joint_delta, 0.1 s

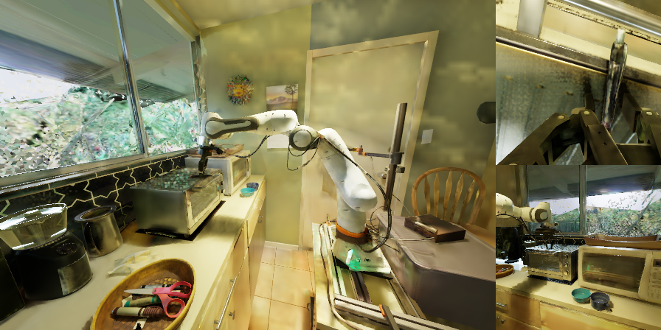R joints 2 28 2 -66 5 108 -24, 759 71 497, 21 11 -97, -43 90 1, 34. Camera 197 759 733, 36 -91 -22, -93 -36 -3

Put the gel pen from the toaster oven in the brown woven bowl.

R504478499458495534500501
